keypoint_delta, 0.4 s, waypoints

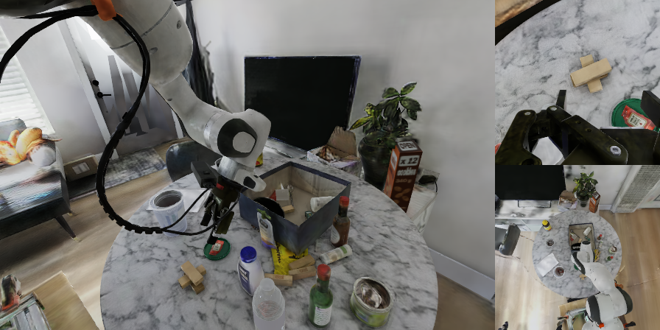R -147 449 461, -47 81 -33, -38 15 91, 86. Camera 587, -4 47 88, 100 8 0

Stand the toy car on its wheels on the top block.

R623464560457529605608532514
